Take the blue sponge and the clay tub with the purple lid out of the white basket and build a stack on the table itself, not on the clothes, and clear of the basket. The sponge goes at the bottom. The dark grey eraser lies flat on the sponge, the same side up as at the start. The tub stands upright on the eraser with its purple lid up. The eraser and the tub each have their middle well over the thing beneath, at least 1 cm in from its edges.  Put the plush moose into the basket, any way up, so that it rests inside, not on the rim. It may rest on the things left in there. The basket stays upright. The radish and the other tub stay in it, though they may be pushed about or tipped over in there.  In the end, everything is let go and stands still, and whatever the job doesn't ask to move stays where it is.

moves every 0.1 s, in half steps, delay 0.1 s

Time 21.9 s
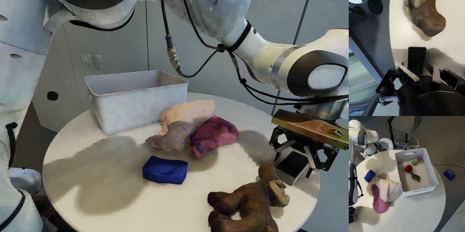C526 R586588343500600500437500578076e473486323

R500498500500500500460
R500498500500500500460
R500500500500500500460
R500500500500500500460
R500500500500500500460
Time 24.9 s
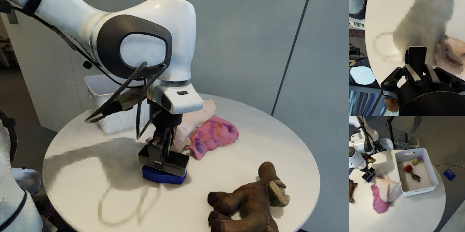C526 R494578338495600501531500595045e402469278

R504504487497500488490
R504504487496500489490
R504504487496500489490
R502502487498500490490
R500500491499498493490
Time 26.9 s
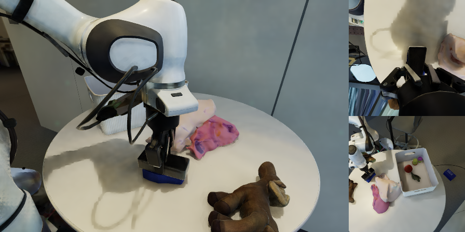C526 R495579336500600500530500595061e399470277

R504474502500500500505
R504452502
R492416516
R478390532
R449368569502500505500
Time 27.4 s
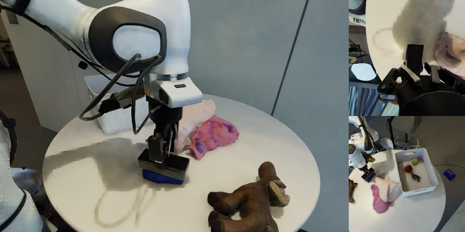C526 R497572337501600499530501595066e398471277

R426358604506500510500
R402366631507500517500
R392376643508498521500
R383398648508498526500
R380416653508496530500
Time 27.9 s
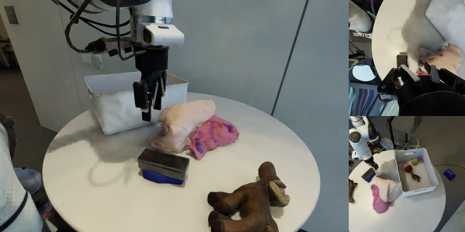C526 R482548359496600503529498596066e398471276

R377440656506496534500
R373458659505496536500
R371478660504496537500
R366492660504496537500
R365510657502496537500
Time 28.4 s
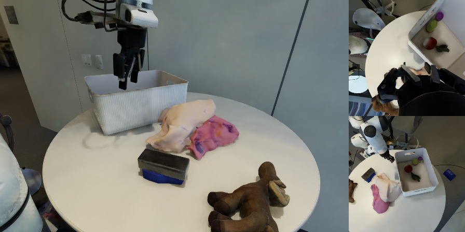C526 R460541387479597508526497597066e407467283

R365524657503496535500
R369540659504498533500
R370552657505498531500
R373566654503498530500
R375574651503498530500
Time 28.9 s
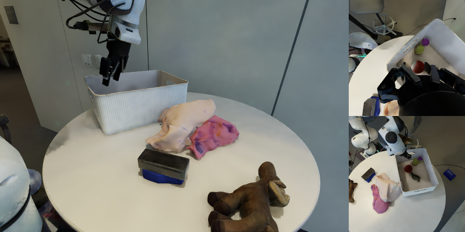C526 R437549414462592510522498597066e417464299

R388574637503500526500
R399572623502500523500
R422554594502502519500
R440538569501502516500
R461514544501502512500
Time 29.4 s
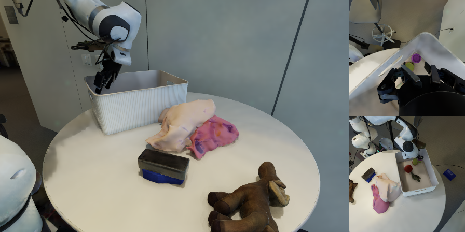C526 R421564434453587510521499598066e425465315

R475498526500504509500
R481488517501504507500
R481486511502504505500
R480486508502504505500
R481488507500504504500
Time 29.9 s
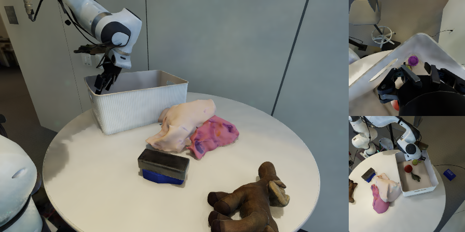C526 R420565436451587511521499598066e427466319

R484490506
R488494501
R494496499
hold
hold
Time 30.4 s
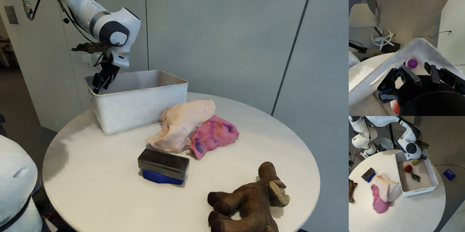C526 R418564437450586511522500598066e427466319

hold
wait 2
R495520497500498500488
R487542498500498500488
R480562499500498500490
R477580502
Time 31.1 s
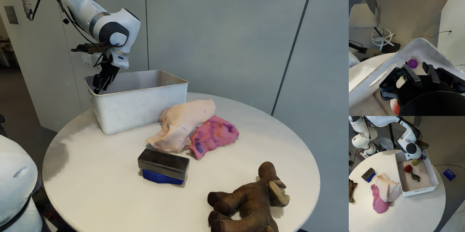C526 R417566437450586511523500597054e427466320

R479574503
R486560502
R493538501
R497522501
R498514499
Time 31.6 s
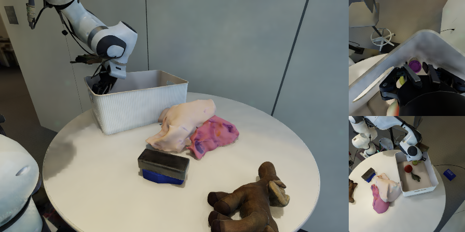C526 R414575438450586511523502597054e428467324

R498512499
R498512499
R498512499
R499510497
R498508499
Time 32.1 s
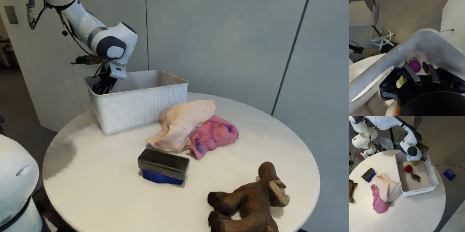C526 R414576438450586511522500598054e428468324

R498506499
hold
hold
hold
hold
R500498500500502500460
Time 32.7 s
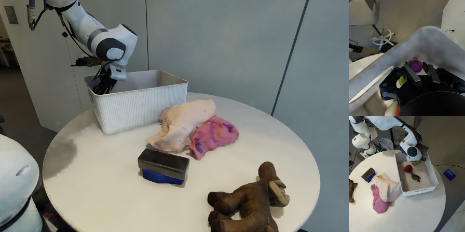C526 R414577438450586511521500598054e428468324

R500498500500500500460
R500498500500500500460
R501498498500500500460
R501498498500500500460
R501498498500500500460
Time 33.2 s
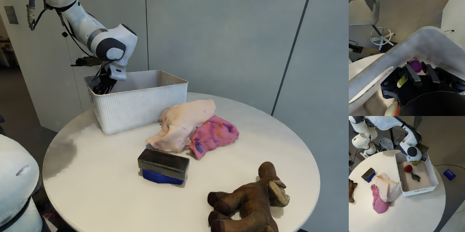C526 R414577438450586511521500598045e428467324

R504476500
R507454499
R518404495
R528356489
R546320469497498501490
R564304449
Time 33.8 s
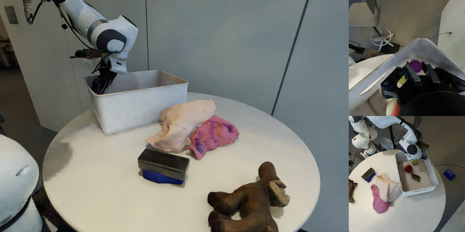C526 R415563438448584512520498598045e426466319

R586318417495494496490
R599338394494492495490
R613376370494488495490
R620404356494482495490
R627436346495480496490
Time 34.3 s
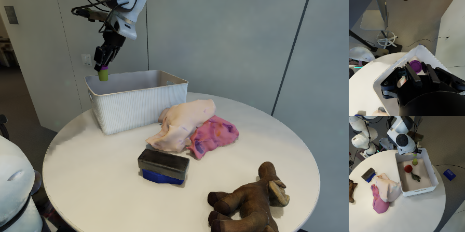C526 R431534421447584510515498599045e423464305

R629456340495478496490
R631478337495476496490
R628492333495476496490
R625510331495474496490
R621522330495474496490
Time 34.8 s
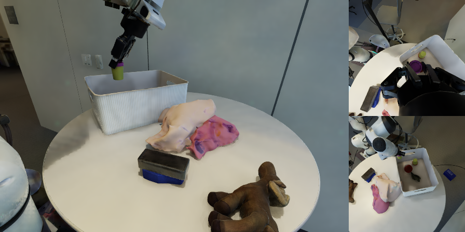C526 R455529394447585502500498600045e422464297

R617536330495474496490
R615546329495476497490
R608556330495476497490
R605564331495476497490
R597576334495476497490
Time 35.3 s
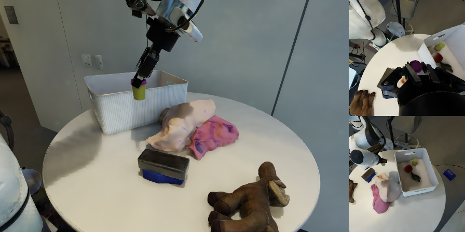C526 R477538366448585495485497599045e423464294

R594586336495476497490
R583592354495478497490
R575596367495480497490
R554586402495484497490
R538576430493490497490
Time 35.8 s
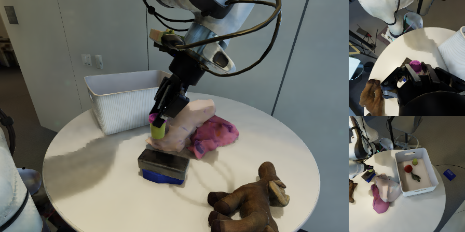C526 R490555341449585489473496596045e426464294

R525554457493494497490
R518538471494496495490
R516520476494496495490
R516508476494496495490
R516502476494498495490
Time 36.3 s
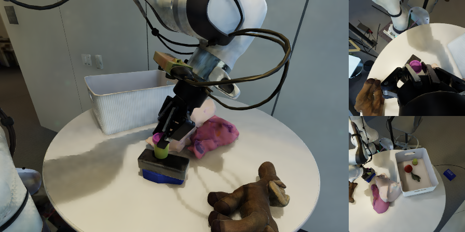C526 R491562338448585488471496596045e428464295

R517500477494498495490
R517500477494498495490
R517500477494498495490
R514500480495498496490
R511498487
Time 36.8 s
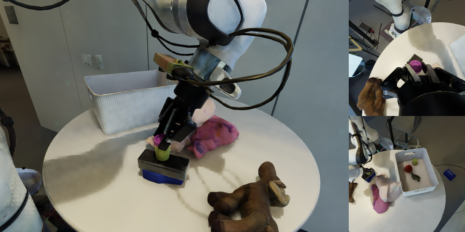C526 R492563336450585485470499595045e428464295

R506498492
R504496497
R502496501
R502496501
R502496501
R502496501
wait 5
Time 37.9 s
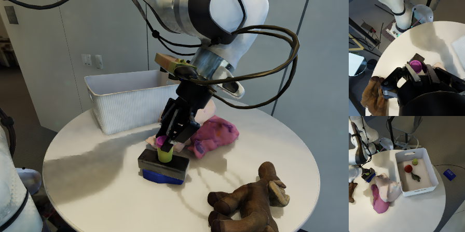C526 R494562335451586485470500595045e428464295

R497498501499500502540
R497498501499500502540
R497498501499500502540
R497498501499500502535
R502476501499500502525
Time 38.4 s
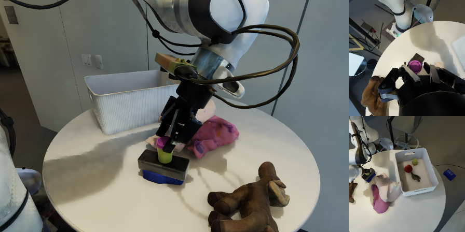C526 R494562336451586485470500595072e428464295

R507456503499500502516
R532432498502500496506
R554418495502498492500
R594418474506494478500
R627422457511490468500
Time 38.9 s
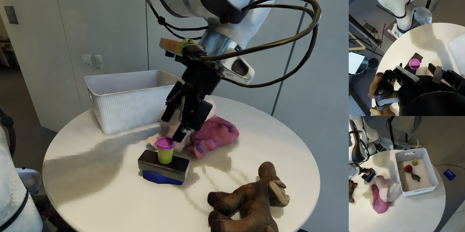C526 R500551335455588485469500595087e428464294

R650446441515488459500
R664468434519486451500
R667502429519486451500
R666526426519484451500
R647546433517486459500
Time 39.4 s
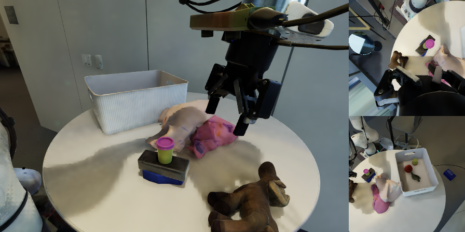C526 R530544322483598494461499592087e428464293

R630564440514488467500
R595566459509490477500
R568562477505492485500
R539546497503496493500
R522532510504498495500
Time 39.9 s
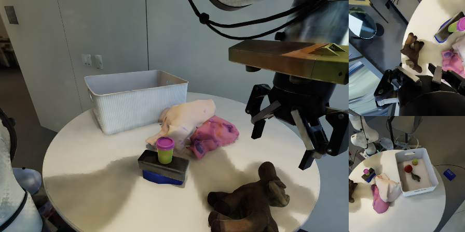C526 R548551311499600498456501590087e431464293

R511520514
R507516514505500498500
R504514515505500498500
R504514515
R503514512
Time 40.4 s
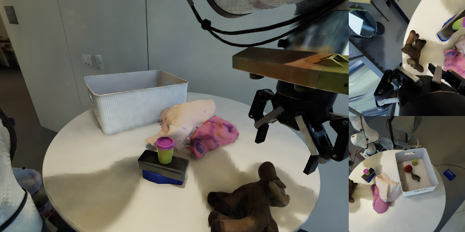C526 R549552311500600499456501590087e432465294

R500512509
R500508504
R501504503
hold
hold
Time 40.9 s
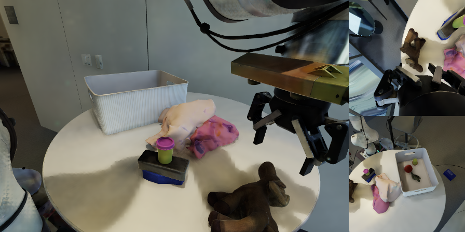C526 R549554313500600500456500590087e433465294

hold
R503520504
R505542509
R505594509499502502500
R503638508
R501658503
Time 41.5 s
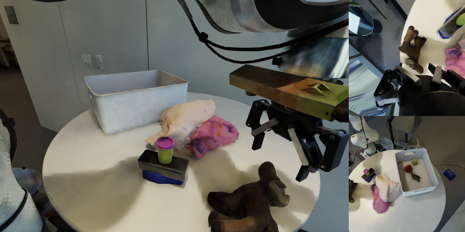C526 R550564314501600501457499590087e436465296

R499660497
R501626494
R501590494
R502546496
R503516499
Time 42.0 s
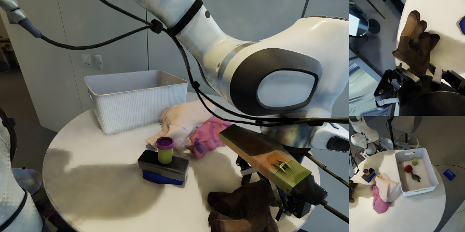C526 R549588314499600499457500590087e444467303

hold
R501492498
R501492498
R500492500
R500492500
R498492504
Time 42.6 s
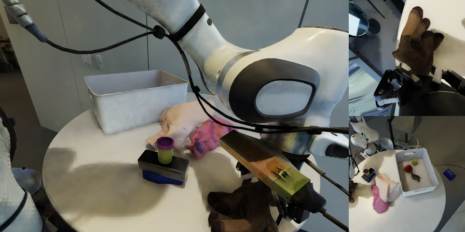C526 R550589313499600499457500590087e445467304

R500494504
R499494506
R498496504
hold
hold
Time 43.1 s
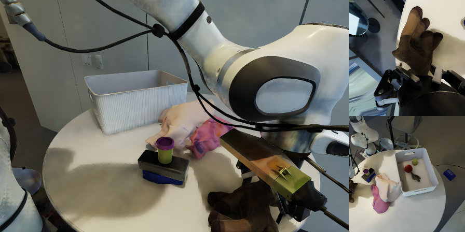C526 R550588314500600500457500590087e445467304

hold
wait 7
R497500501500502500460
R498500499500502500460
R500500500500502500460
R500500500500502500460
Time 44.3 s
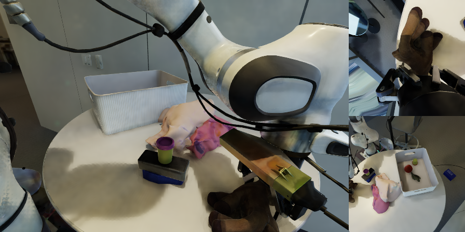C526 R550587314500600500457500590067e445467303

R498500499500500500460
R498500499500500500460
R498478499500500500460
R498458499500500500460
R493412510
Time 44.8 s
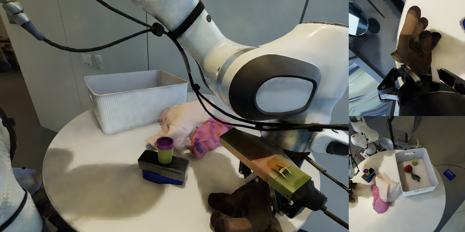C526 R549587314499600501457499590065e443466302

R491370518
R474344550497502496490
R457336577
R433354608495504496490
R419374623495504496490
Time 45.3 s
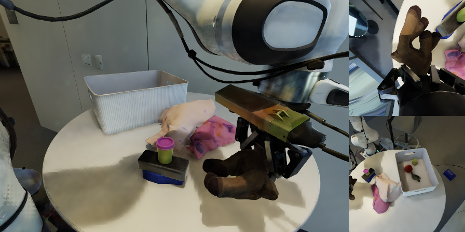C526 R543563325498600503458497591064e433465295

R410398632493506497490
R409412634493506497490
R409424636493506497490
R410430637494508495490
R409436639494508495490
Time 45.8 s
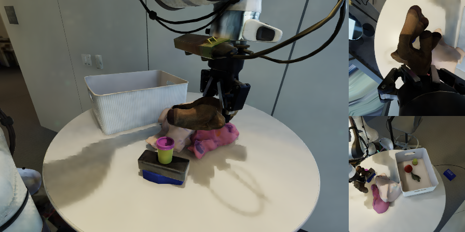C526 R523547353498600502460497592064e423464291

R407438644495510496490
R406444650496510498490
R406448655498510499490
R408458660498510499490
R410466665498510499490
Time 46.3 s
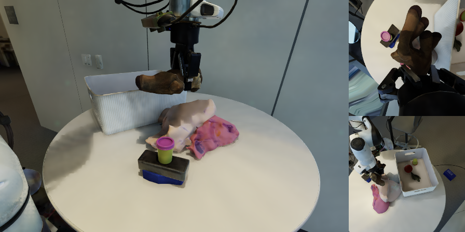C526 R503537380500600501464499593064e421464293

R414482672497510501490
R416496677496510503490
R418514680496510503490
R422530682496510503490
R426552682496510503490
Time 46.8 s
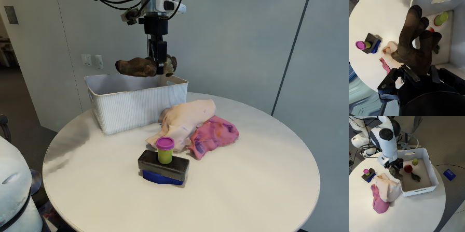C526 R483536409501600501468500595064e424464304

R430570684498508504490
R440598677501508503490
R446620669501508503490
R461648643502506501490
R471666621
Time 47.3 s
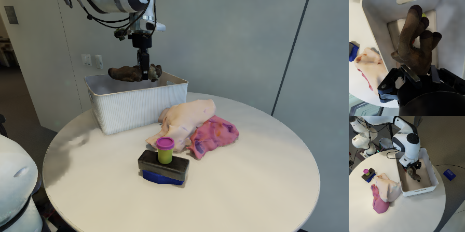C526 R467552436499600500471500596064e431468322

R491664584
R505656555
R511622532
R511590519
R509552513
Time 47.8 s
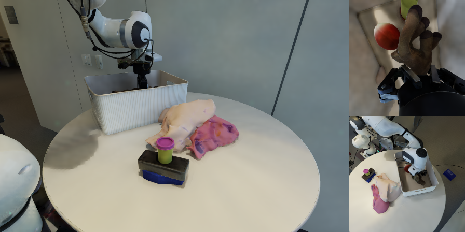C526 R465579445498600500472500596064e436473335

R510526511
R509512509
R509510509
R509510509
R509510509
